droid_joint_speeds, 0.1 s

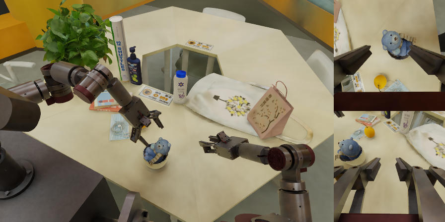R joints 131 -48 -98 -96 75 82 -21, 461 -216 146, 40 63 -67, 85 -53 0, 37. L joints 4 93 -18 -81 -68 83 8, 374 -21 162, 19 -36 -91, -93 22 -28, 82. Camera -93 -320 897, 61 32 -73, 46 -89 0

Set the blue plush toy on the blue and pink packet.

[0.00, 0.00, 0.00, 0.00, 0.00, 0.00, 0.00, 0.54, -0.01, -0.05, -0.02, 0.00, -0.02, 0.01, 0.05, 0.00]
